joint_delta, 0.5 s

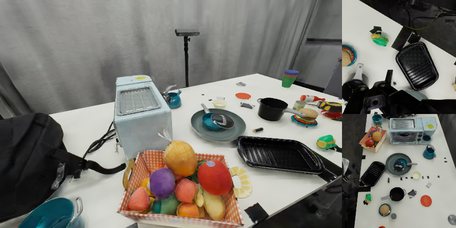R joints -3 -32 -23 -148 -3 115 -33, 337 -136 378, -1 18 -98, -21 96 17, 88. Camera 413 511 434, 68 -50 -53, -62 -79 -6

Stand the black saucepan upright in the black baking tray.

R538827455599600720475472
